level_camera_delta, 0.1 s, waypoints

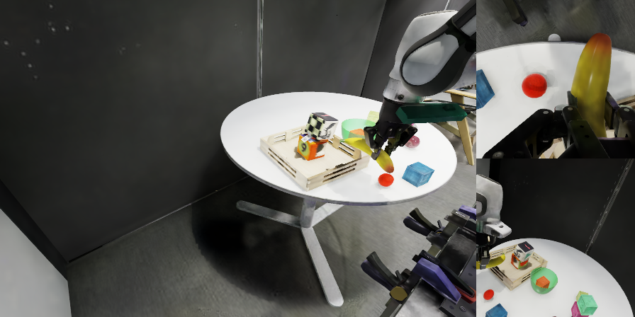R 396 384 544, 0 100 -2, -100 0 -6, 31. Camera 525, -2 57 82, 100 4 0

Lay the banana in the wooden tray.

R417490511503500500469
